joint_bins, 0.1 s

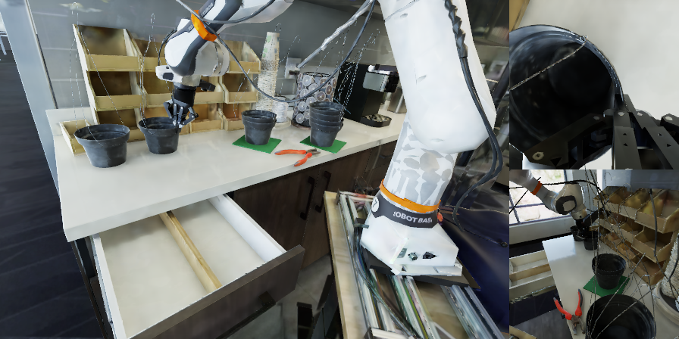R joints -18 30 -4 -102 10 145 -109, 662 -266 94, 21 -4 -98, -96 18 -22, 2. Camera 282 511 396, 11 -88 -47, -98 -17 9

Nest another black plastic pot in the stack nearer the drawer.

132 120 124 121 122 128 138 0
